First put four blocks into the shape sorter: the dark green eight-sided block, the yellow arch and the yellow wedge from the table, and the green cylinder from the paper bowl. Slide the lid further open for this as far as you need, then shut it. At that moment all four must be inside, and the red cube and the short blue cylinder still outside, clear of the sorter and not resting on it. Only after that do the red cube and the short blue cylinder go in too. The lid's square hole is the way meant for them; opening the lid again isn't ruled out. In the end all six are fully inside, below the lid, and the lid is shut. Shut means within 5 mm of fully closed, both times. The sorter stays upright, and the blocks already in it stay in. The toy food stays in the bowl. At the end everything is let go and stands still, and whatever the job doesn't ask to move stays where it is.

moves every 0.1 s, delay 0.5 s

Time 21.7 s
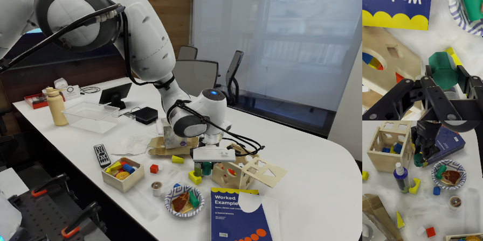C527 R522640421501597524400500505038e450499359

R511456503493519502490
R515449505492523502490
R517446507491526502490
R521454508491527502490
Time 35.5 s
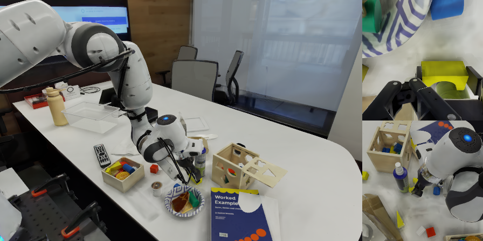C527 R511666435529594519445500584061e442518387

R483463488
R485449489
R489436490
R491428489
R491435488
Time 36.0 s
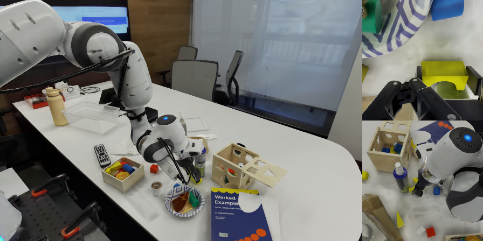C527 R510666434528594518445500583061e441516387

R490446487
R489463487
R489476489
R490485491
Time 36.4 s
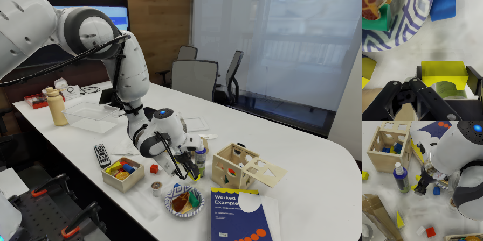C527 R509657433529594519445500584061e440510385

R492488492
R494488493
R495487495
R496488495
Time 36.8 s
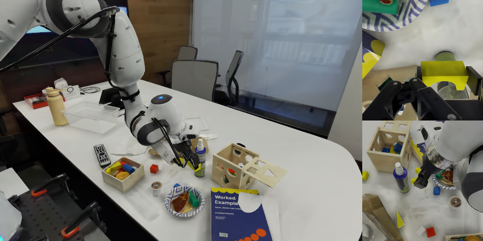C527 R508644431529594519446500584061e437499382

R497490496
R498494497
R499498499
hold
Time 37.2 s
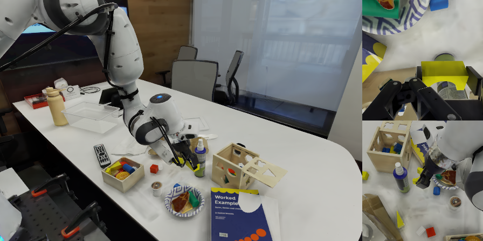C527 R507644430529594519446500584061e436497382

R501503501
R501503501
R501503501
R501503501
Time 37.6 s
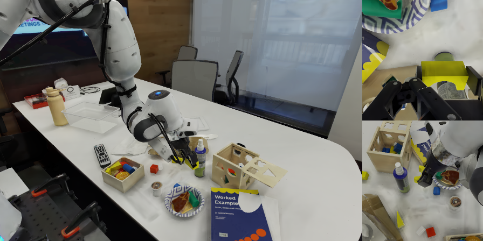C527 R506641429529594519445500584061e435494381

R501503501
R501503501
R501503501
R502502502
R502502502
R503501502
R503500502
R503500502
R502500502
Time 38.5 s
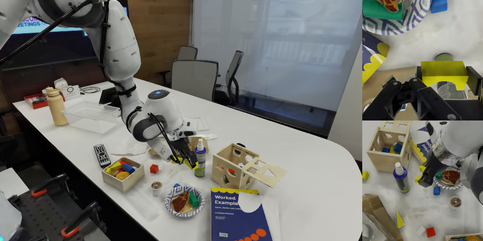C527 R506641429528594519445500584061e435494381

hold
hold
hold
hold
hold
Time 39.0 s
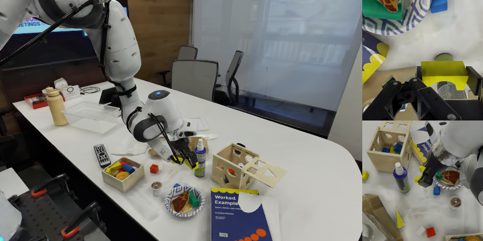C527 R506641429528594519445500584061e435494381

R505491495
R510483491500499500490
R520467481500498500490
R527452473500496501490
R537442473499494502490
R543438475499493503490
R543449487499494503490
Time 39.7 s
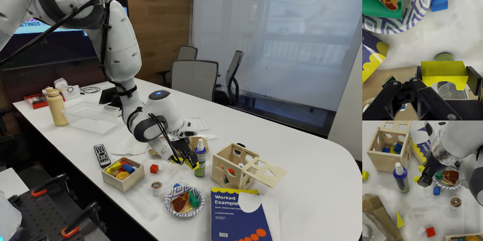C527 R507641429529594519445500584061e436494379

R540463498500494502490
R537476508500494502490
R525488510500495502490
R528495514499496502490
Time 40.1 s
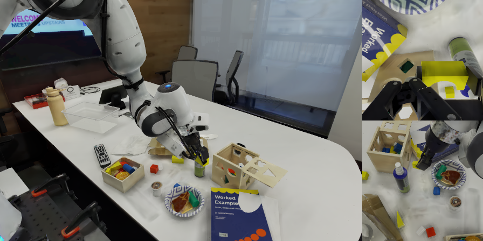C527 R520628422529593520442501582061e437489372

R533499517499496502490
R540501521499496502490
R534502517499496501490
R536506519500496501490
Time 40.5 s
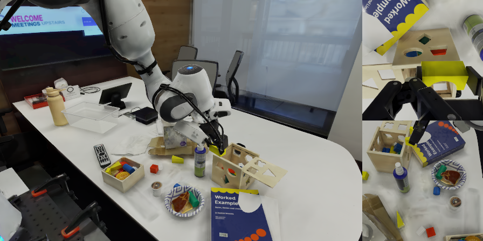C527 R533617421528593522439500579061e439486365

R536510522500496501490
R540512526500496501490
R533511522499497501490
R531519522499497501490
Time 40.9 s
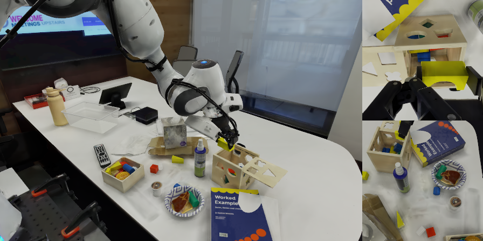C527 R541616425527594522437500577061e441490365

R529527523499497501490
R524528522499497501490
R519536518
R513539514
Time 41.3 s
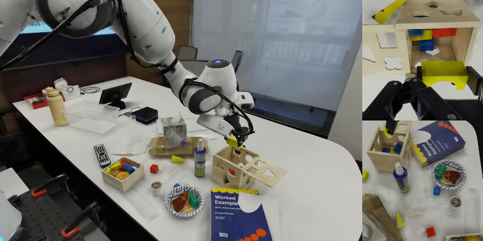C527 R552617431526594523434500575061e446500367

R509535510
R506531508
R506525508
R505520507
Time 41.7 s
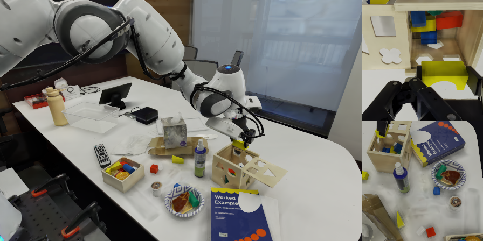C527 R558623435525594524433499574061e450510369

R504517507
R503514506
R502512505
R501511505
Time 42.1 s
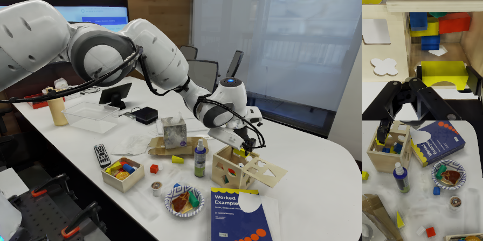C527 R560635436525594524432499574061e452521371

R500511504
R499511504
R499510504
R499506504
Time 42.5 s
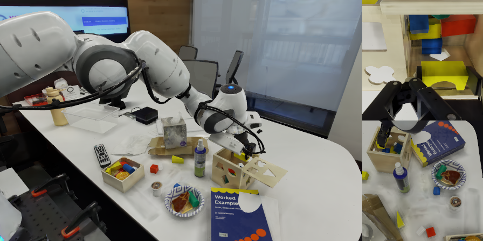C527 R561639437525594524432499574061e453527372

R499504503
R499501503
R499501503
R498501503499499500514
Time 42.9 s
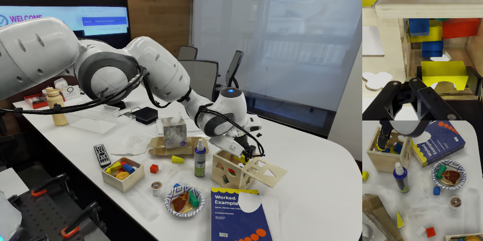C527 R561642437525594524432499574061e453529372

R498501503499499500507
R498501502499499500507
R498501502
hold
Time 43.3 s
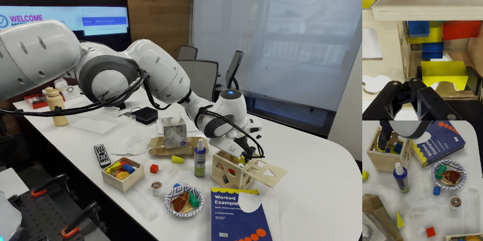C527 R561643438525594524432499574061e453531372

hold
hold
hold
hold
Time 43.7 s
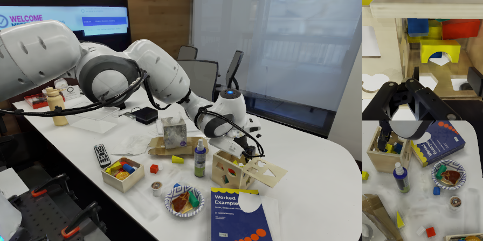C527 R561643438525594524431500573067e453531372

hold
hold
hold
hold
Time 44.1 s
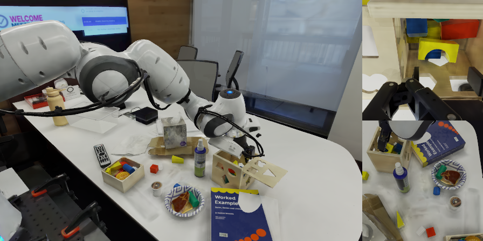C527 R561643439525594523431500572067e453531372

hold
hold
R500490499
R500480499
R497461500
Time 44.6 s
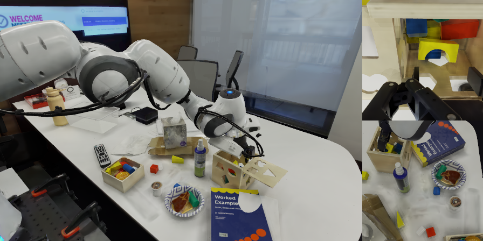C527 R561643438525594523432500573068e453531372

R493444501
R477446504498497502509
R460454506496494504509
R449466508496492504507
R442476508495491504500
R440481507495491504500
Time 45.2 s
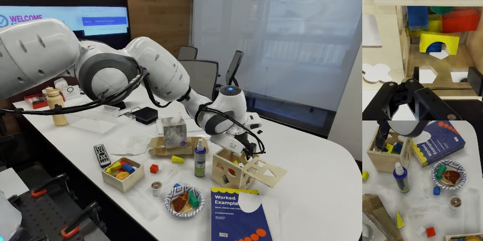C527 R563636440527593524432501573068e452527372

R440483506495490503500
R454486501497493502500
R455485500497492502500
R454484501497492501500
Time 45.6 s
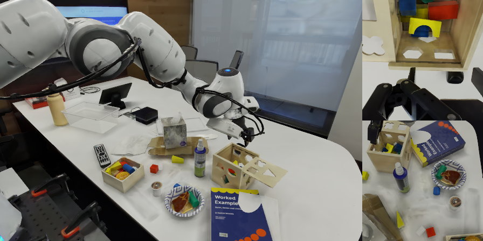C527 R557625444524594524428501570077e450516373

R449482504497490501500
R458484503498492500500
R457483504498492500500
R456483504497491500500
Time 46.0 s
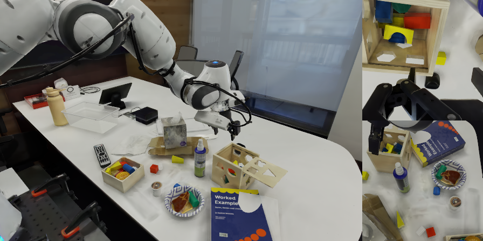C527 R542622449519596522423501564077e445505375

R451483506497490500500
R460485503498492500500
R458487503498491501500
R455488503497490501500
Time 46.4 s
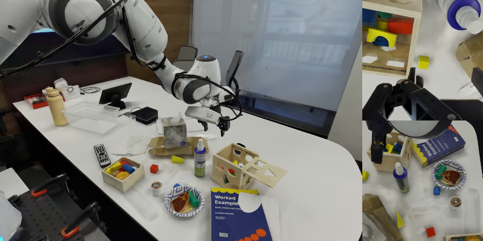C527 R533619452516597521419501559077e442500375

R450489505496489501500
R459490502497491501500
R459498502497490501500
R459506501496489502500
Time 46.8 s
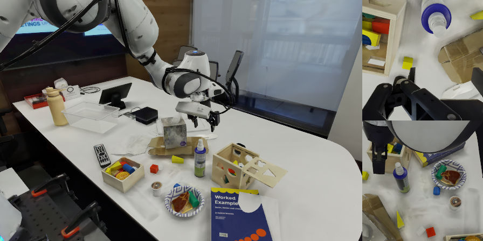C527 R521616457513597520415501552077e438494377

R456513502495487502500
R459522503495486502500
R464530503496486502500
R470538503496486502500
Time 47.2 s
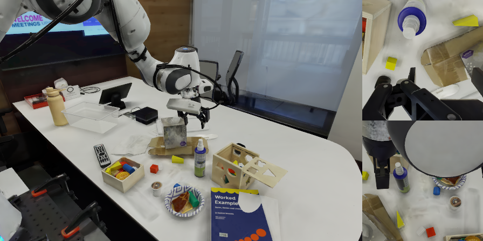C527 R511615461511598518411501545077e434491378

R478544502497487502500
R484547503497488501500
R490547506498488501500
R496534508500491500500
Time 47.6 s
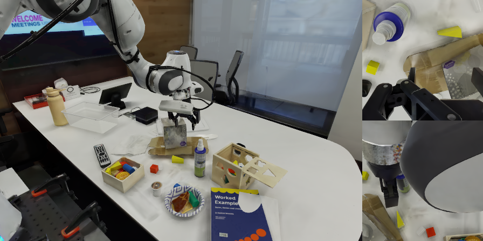C527 R501620463507599515407501536077e433491380

R499530509501493499500
R501526509502495499500
R501525509502495499500
R501523509502495498500
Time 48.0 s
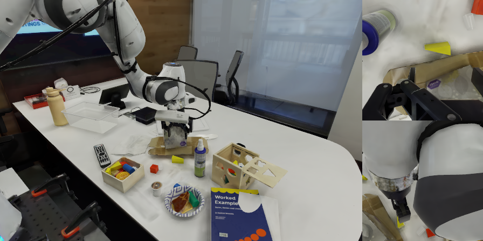C527 R493635463502600510403500525077e435497384

R501520509502496498500
R501515509502496498500
R502512508502497498500
R503510507503497498500
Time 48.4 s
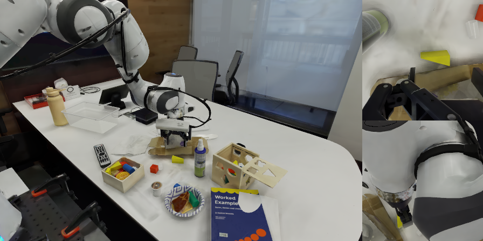C527 R492643463500600508402499521077e437504386

R503510507503497498500
R503510506503497497500
R503510506502498497500
R503508506502498498500
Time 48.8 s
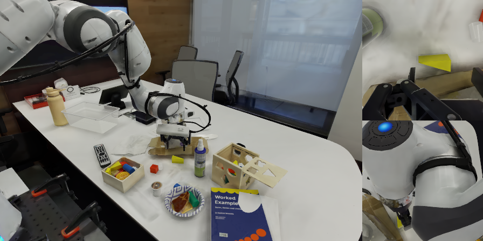C527 R491649464500600508402498519077e438509387

R503505505502498498500
R503502505502498498500
R503501504502498498500
R502500504502498498500
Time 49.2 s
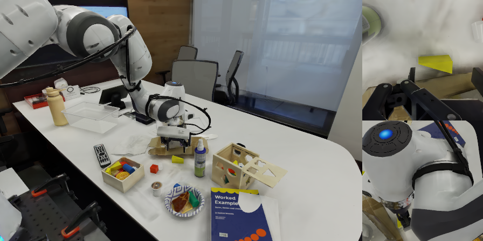C527 R491652464500600508402498519077e438511388

R502500504502498498500
R501500503502498498500
hold
hold
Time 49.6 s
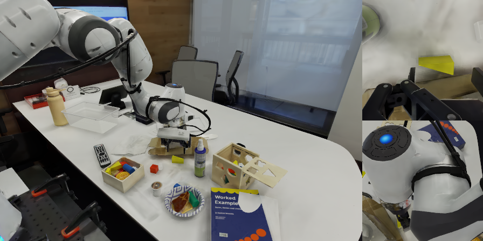C527 R491653465500600508402498519077e438513388

hold
R498500499
R498499498
R498499498
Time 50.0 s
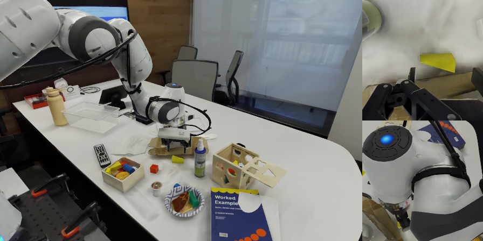C527 R492653466501600510401500517077e438513389

R498499498
R498499499
R499498499
R499498500
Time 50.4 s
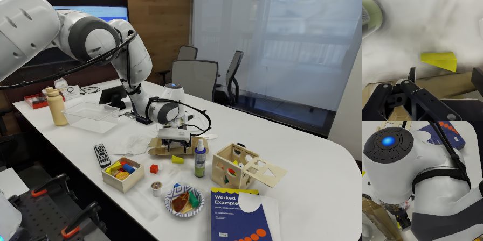C527 R492654466502599510401500517077e438513389

R499498500
R501504502
R502511504
R504521506500501500500
R505532508
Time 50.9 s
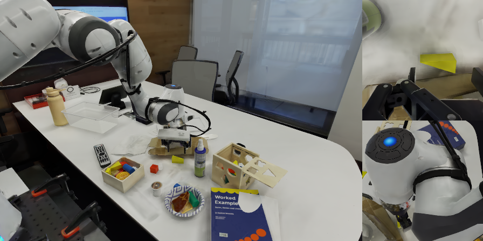C527 R492654466502599510401500517077e438513389

R506535509
R506535509
R505529508
R505524507
R505516506
R506510506
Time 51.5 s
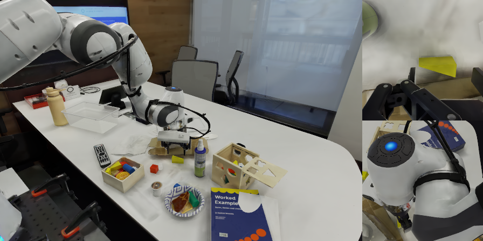C527 R491659466501600509402499517077e438516390

R506507506
R506505506
R505506506
R504506505
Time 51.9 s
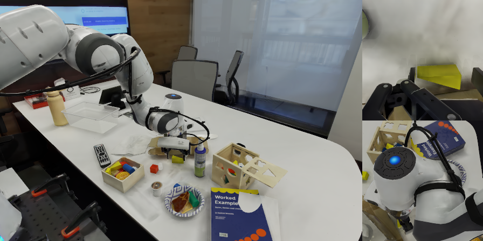C527 R491665466501600510402499518077e439522391

R503506504500501500460
R502505503500501500460
R502503502500501500460
R501501501499501500460
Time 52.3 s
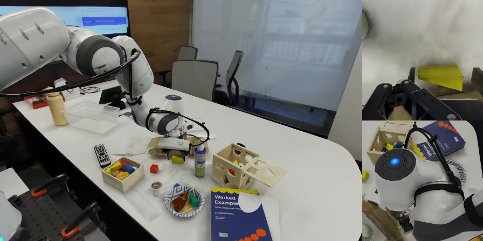C527 R492665466501599510402499518077e439523391

R500501499499501500460
R499500498499501500460
R498500497499501501460
R498500497
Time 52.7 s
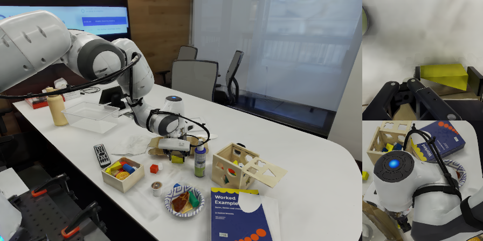C527 R492667467502599511402500518063e439525391

R498500497
R498500497
R498500497
R496494493
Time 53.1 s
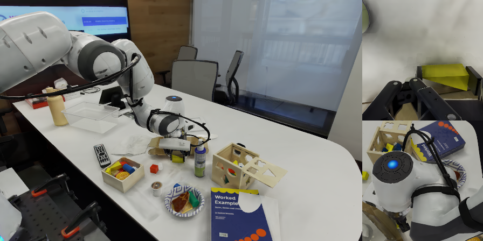C527 R493667468502599511402500518060e439525392

R494489489
R494474487
R493460486
R494440488
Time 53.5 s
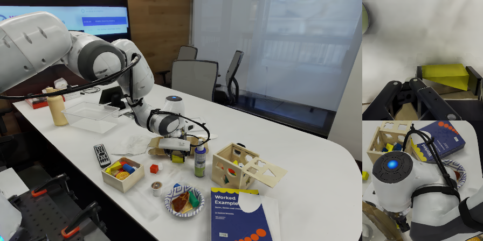C527 R493667468502599511402500519060e439525392

R495426489
R493430489
R491439489
R489459490
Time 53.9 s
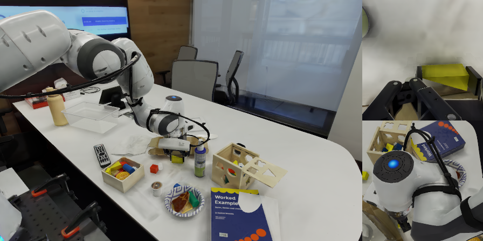C527 R492665466502600510402500519060e438521391

R489476491
R490487493
R491492494
R494493497
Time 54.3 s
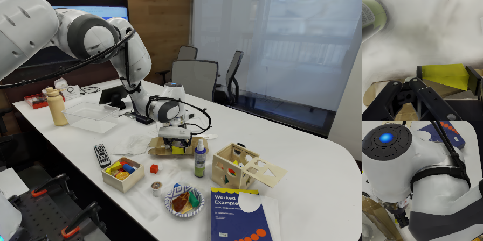C527 R494650466503600510402501519060e437511389

R498493499
R500495501
R501497502
R502500502
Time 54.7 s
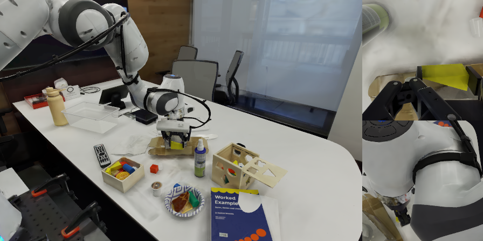C527 R492644464502600509402500519060e436504387

R502502502
R502503502
R502502501
R502502501
